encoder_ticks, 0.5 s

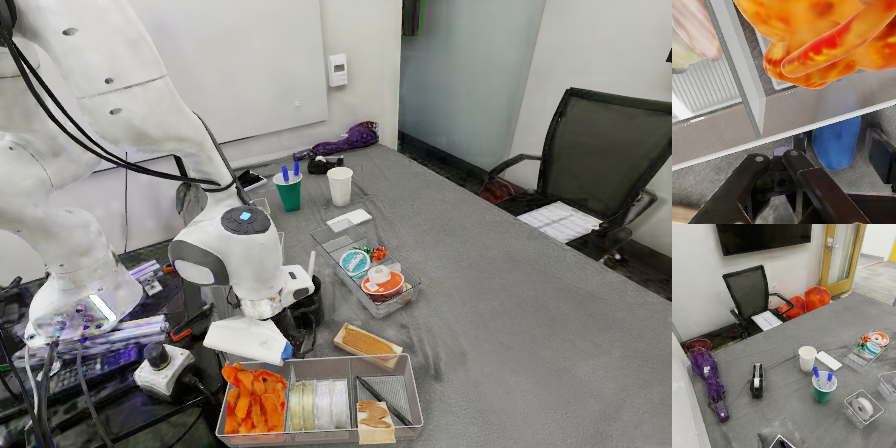R joints -46 24 2 -148 -2 170 -90, 299 -286 13, -3 3 -100, -72 70 4, 46. Camera 260 -731 621, 33 75 -57, 89 -44 -7
1523,2318,2068,360,2025,3986,1022,46

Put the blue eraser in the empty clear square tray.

1522,2312,2069,354,2026,3985,1022,46
